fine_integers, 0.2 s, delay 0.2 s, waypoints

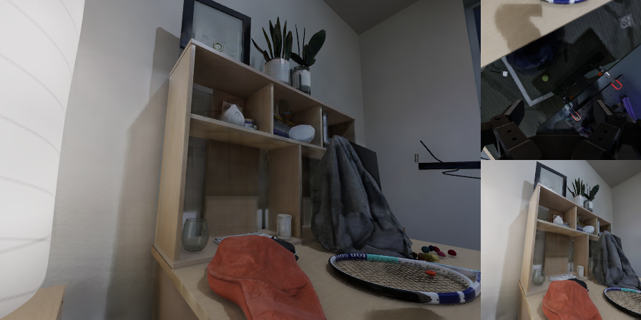R 332 -4 338, -1 2 -100, -69 -73 0, 85. Camera 581 506 239, 60 -79 15, -80 -60 3
33175,-435,33757,-29088,11583,233,8492

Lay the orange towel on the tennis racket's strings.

34803,-1071,34220,-29192,10963,-613,8492
